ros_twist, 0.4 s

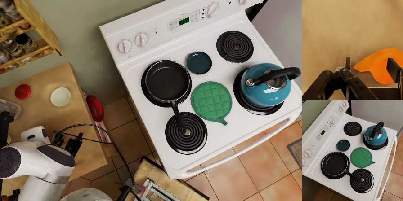R 3 643 32, -3 17 -98, -99 -12 1, 60. Camera 217 317 791, 22 14 -97, 52 -85 0

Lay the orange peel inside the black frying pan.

twist: {linear: {x: -0.058, y: 0.069, z: 0.003}, angular: {x: 0.06, y: 0.00, z: 0.08}}
gripper: {position: 0.060}
